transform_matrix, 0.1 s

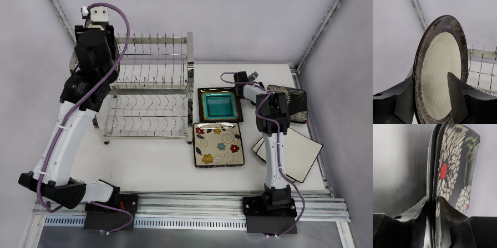R 499 -381 29, 31 -84 -45, -7 -49 87, 17. L 369 299 494, 91 40 -6, 37 -89 -26, 42. Camera -176 8 968, 50 2 -87, 2 -100 0
right matrix: 0.948 -0.071 0.311 0.499 0.237 -0.494 -0.836 -0.381 0.213 0.866 -0.452 0.029; gripper: 0.017
left matrix: 0.157 0.373 0.915 0.369 -0.213 -0.891 0.400 0.299 0.964 -0.258 -0.061 0.494; gripper: 0.042

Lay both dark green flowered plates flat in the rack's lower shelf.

right matrix: 0.943 -0.100 0.319 0.505 0.231 -0.493 -0.839 -0.381 0.241 0.864 -0.442 0.033; gripper: 0.000
left matrix: 0.213 0.390 0.896 0.345 -0.232 -0.871 0.434 0.294 0.949 -0.301 -0.095 0.497
